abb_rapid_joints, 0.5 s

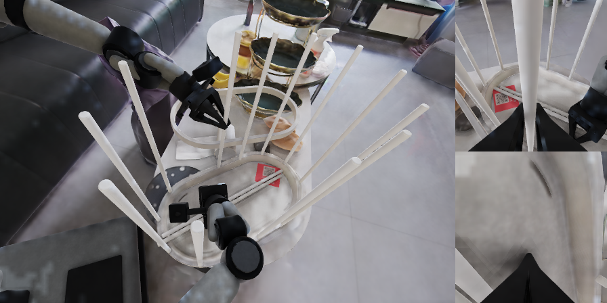R joints -22 -3 -29 -65 -75 -59 -54, 445 144 16, -7 55 -83, 9 83 54, 0. L joints -14 87 -20 -122 63 4 -25, 496 230 232, 64 -66 -40, -72 -69 -1, 11. Camera 382 -58 565, 25 52 -82, 95 -28 11
T_ROB_R: MoveAbsJ [-22.4,-3.2,-28.5,-65.4,-75.2,-58.8,-53.9], vmax, fine, tool0;
T_ROB_R: g_MoveTo 0.0;
T_ROB_L: MoveAbsJ [-13.7,86.6,-19.6,-122.3,63.5,3.7,-24.9], vmax, fine, tool0;
T_ROB_L: g_MoveTo 10.7;

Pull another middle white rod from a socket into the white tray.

T_ROB_R: MoveAbsJ [-22.5,-3.3,-28.6,-64.7,-75.4,-59.0,-54.3], vmax, fine, tool0;
T_ROB_L: MoveAbsJ [-17.1,89.1,-18.9,-124.3,67.5,4.4,-24.9], vmax, fine, tool0;
T_ROB_L: g_MoveTo 6.6;
